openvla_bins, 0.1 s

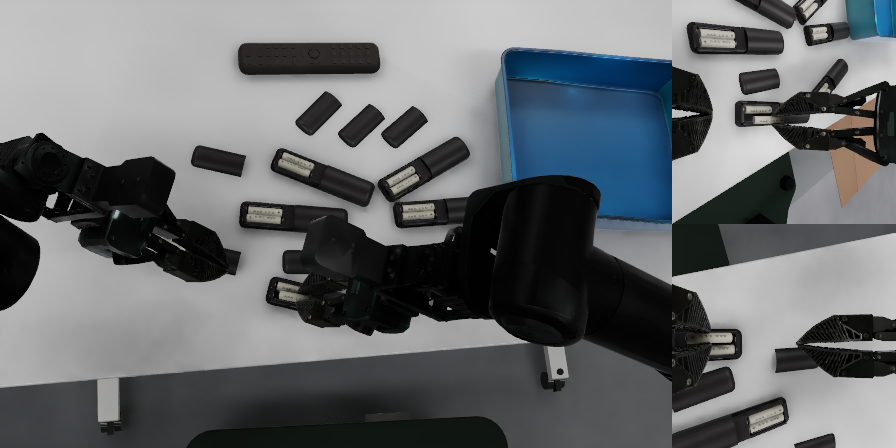R -35 88 849, -60 14 79, 23 -91 34, 9. L -138 50 835, 61 40 68, -22 91 -35, 0. Camera 872, 14 -32 -94

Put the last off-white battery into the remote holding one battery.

128 128 128 128 128 128 8 128 128 128 128 128 128 0
